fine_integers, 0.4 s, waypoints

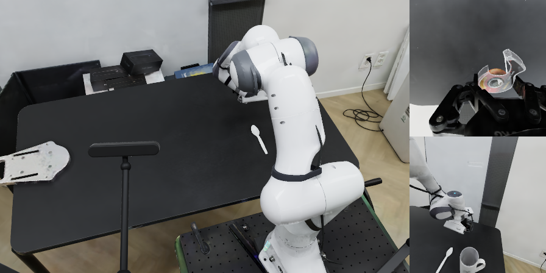R 698 -137 66, 41 -5 -91, 12 99 0, 65. Camera -356 381 1183, 60 -19 -77, -30 -95 0
69831,-13662,6601,1659,27097,-318,6450

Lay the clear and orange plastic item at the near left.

69088,-2272,5766,-3430,27417,638,2394
